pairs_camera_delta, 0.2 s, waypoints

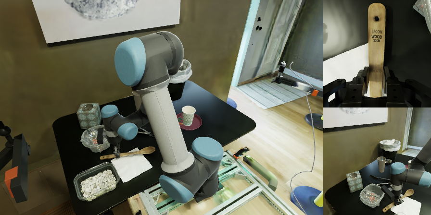R -239 249 1045, 0 81 58, -21 -57 79, 19. Camera 852, 1 -81 -58

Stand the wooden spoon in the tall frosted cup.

position x=+0 y=-48 z=-5 rotation rx=+0.2 ry=+0.0 rz=+0.2 grip=-19
